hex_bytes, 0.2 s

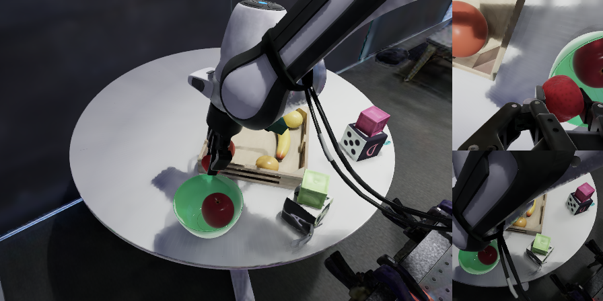R -29 491 446, -24 97 -5, 16 -2 -99, 39. Camera 613, 1 71 71, 100 -1 0

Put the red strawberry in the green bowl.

67D9B687A803769801FF1
